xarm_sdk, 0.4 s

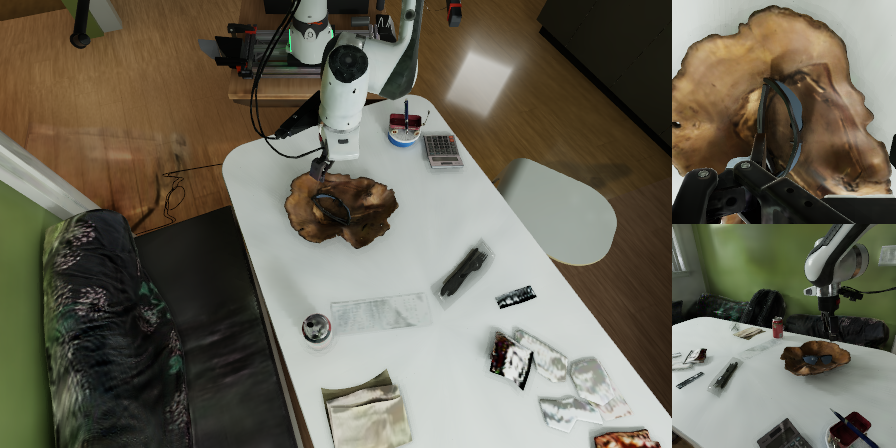R 569 60 153, -8 -10 -99, -78 62 0, 89. Camera 1101 66 878, -45 1 -89, 1 100 0
arm.set_servo_cartesian([569.1, 60.0, 152.8, -179.9, -7.6, -128.5])
arm.set_gripper_position(850)

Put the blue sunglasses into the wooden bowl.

arm.set_servo_cartesian([569.1, 59.8, 155.8, -179.9, -8.3, -128.9])
arm.set_gripper_position(846)
